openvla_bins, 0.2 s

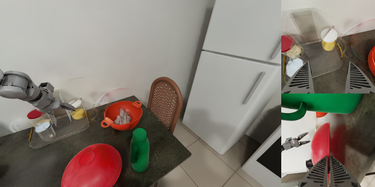R -123 417 483, -77 -16 62, 15 89 42, 3. L -477 111 702, -10 43 90, 97 -16 18, 117. Base. Camera 679, 0 -85 -53

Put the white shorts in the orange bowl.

128 128 128 128 128 128 0 99 136 99 116 122 134 251 128 128 128
